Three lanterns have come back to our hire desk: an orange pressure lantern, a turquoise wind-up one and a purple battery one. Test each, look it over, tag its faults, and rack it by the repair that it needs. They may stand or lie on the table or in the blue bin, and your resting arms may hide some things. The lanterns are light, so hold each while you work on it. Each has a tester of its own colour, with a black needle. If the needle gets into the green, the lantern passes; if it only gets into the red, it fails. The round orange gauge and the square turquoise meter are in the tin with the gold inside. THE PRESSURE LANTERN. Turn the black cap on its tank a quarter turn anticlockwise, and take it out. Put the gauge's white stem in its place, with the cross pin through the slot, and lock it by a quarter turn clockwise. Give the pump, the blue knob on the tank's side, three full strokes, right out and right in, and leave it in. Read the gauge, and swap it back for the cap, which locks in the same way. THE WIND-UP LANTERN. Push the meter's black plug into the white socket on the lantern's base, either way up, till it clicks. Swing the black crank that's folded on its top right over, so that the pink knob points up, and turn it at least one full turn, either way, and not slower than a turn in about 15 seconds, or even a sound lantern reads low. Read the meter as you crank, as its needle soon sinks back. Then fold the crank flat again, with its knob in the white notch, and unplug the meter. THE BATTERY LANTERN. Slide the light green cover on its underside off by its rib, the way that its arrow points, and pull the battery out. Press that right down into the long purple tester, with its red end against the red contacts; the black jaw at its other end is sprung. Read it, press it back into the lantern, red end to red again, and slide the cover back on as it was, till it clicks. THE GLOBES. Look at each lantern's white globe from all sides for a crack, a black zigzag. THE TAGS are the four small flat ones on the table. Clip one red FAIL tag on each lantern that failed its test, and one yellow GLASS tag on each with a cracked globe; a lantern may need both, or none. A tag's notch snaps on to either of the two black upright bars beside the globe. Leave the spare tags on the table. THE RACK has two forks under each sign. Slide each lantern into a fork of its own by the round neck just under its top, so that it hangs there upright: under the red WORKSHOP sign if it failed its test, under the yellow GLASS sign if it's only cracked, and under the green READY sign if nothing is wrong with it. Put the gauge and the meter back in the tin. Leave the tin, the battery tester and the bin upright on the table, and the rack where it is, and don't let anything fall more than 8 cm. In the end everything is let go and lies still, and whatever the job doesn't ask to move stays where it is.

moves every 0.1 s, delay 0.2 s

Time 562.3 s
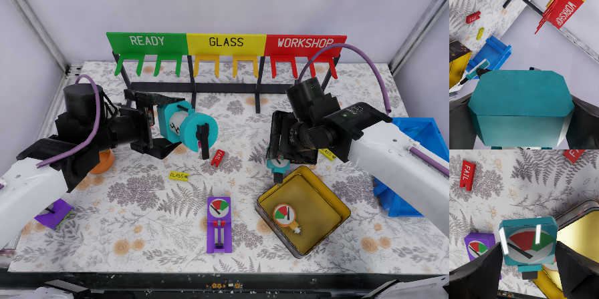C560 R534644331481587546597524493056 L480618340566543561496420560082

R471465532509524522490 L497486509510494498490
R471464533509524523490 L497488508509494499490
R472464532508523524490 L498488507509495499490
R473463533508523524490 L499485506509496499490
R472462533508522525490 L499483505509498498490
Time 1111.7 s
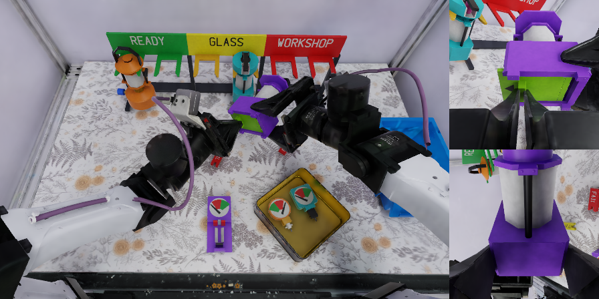C560 R522617340448547571543587474068 L510620340559496581569450448007

R498512499497500498490 L520469481507511492494
R498512499497500498490 L520470482507511492494
R498512499497499498490 L519470482507511492494
R498510499498499499490 L516476486506508494494
R498508499 L513481489505506495494
R499506499 L510485491504505496494
R499506500 L510485492503505497494
R499505500499500499490 L508488493503504497494
R499504499 L507491494502503498494
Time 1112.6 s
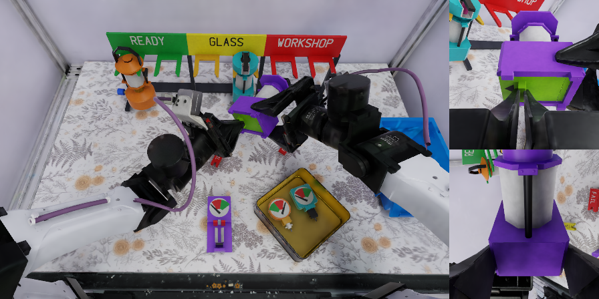C560 R522617340448547571543587474068 L511619339559496581569450447007

R500503500 L505493496502502499494
R500503499 L504495497
R500502499 L502497498501500500494
R500501499500500500490 L501499499
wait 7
L501499500501500500524
L501499500501500500524
L501499500500500500521
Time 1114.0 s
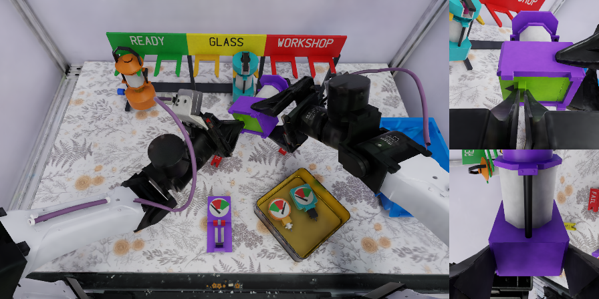C560 R522617340448547571543587474068 L511619339558496581569450448008

L498501502
L497502503
L497502503
L497502503
R499499499 L490503492500499503500
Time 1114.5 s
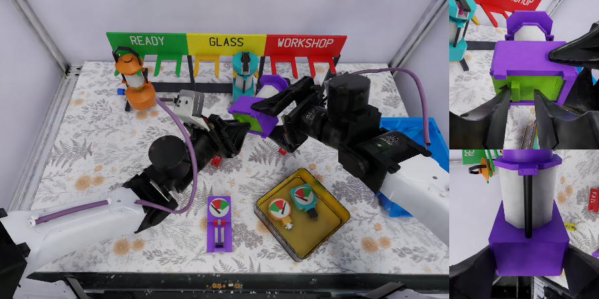C560 R522617340448547571543587474068 L512619338559495580568450447030

R498497498499500501490 L483504481501499504500
R498495497 L483508479505499511500
R497494496498500502490 L485518480507499519500
R496492495498500502490 L493527486509500525500
R496491495497500503490 L496535490509499529500
